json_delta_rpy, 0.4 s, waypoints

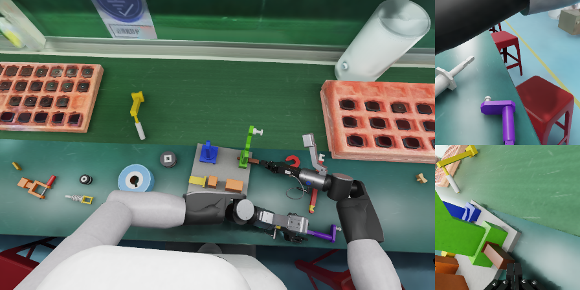R 363 -192 26, 36 82 -44, 35 -55 -75, 0. L 134 -323 20, -19 -87 -45, -98 21 0, 40. Camera 142 -32 841, 33 1 -94, 4 -100 0

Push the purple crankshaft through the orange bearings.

{"right": {"position": {"x": -0.2, "y": 0.0, "z": -0.2}}, "left": {"position": {"x": 0.1, "y": -9.1, "z": -3.0}, "rotation": {"roll": -0.1, "pitch": -0.1, "yaw": 0.0}, "grip": 0.45}}
